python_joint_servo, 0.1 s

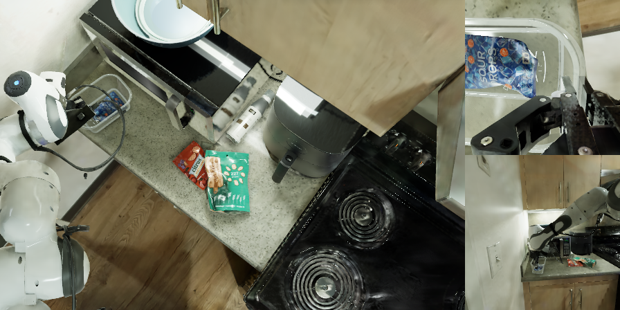R joints -2 52 20 -76 -24 128 -20, 744 143 82, 8 -5 -100, -71 70 -10, 10. Camera 336 -369 1373, 25 1 -97, 7 -100 0
arm.servo_j([-0.040, 0.899, 0.342, -1.328, -0.422, 2.237, -0.347])
arm.gripper.move(0.010)

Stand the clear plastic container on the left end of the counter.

arm.servo_j([-0.004, 0.916, 0.312, -1.317, -0.457, 2.249, -0.303])
arm.gripper.move(0.000)
